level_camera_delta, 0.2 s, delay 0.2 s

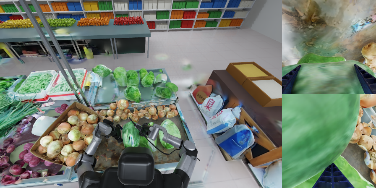R -12 1099 567, -47 74 49, 40 -31 86, 0. L -176 1119 514, 40 90 19, -22 -10 97, 103. Camera 1292, 0 72 69, 100 0 0

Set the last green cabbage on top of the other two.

R538442492501498505500 L576438505504506493500
